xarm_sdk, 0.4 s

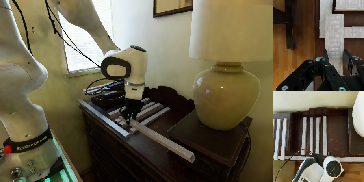R 368 -129 100, 0 17 -99, 100 3 1, 32. Camera 5 -563 463, 64 69 -35, 73 -68 -1
arm.set_servo_cartesian([367.5, -129.2, 100.3, 179.6, -9.9, 91.8])
arm.set_gripper_position(312)

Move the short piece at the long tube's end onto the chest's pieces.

arm.set_servo_cartesian([356.2, 13.5, 168.3, 180.1, -8.7, 101.5])
arm.set_gripper_position(0)
